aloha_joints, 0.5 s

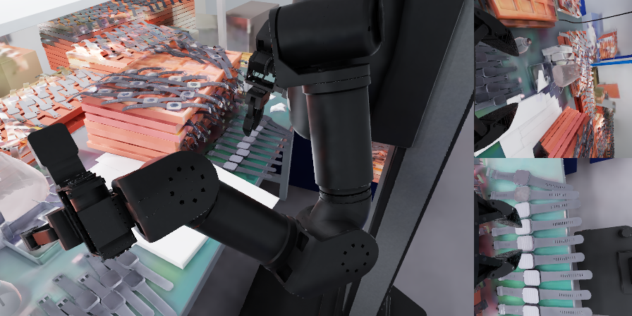R joints -46 -72 84 -126 55 -17 64, 277 -253 41, 15 -3 -99, 11 99 -1, 45. L joints 12 16 45 -133 -16 55 -81, 378 434 237, 74 -34 -58, -42 -91 0, 92. Camera -62 728 683, 30 -75 -59, -93 -37 0
[0.217, 0.287, 0.789, -2.314, -0.287, 0.960, -1.421, 1.00, -0.806, -1.262, 1.461, -2.208, 0.960, -0.302, 1.126, 0.49]

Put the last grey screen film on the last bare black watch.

[0.217, 0.287, 0.789, -2.314, -0.287, 0.960, -1.421, 1.00, -0.688, -0.791, 1.393, -2.166, 0.924, -0.044, 1.498, 0.50]
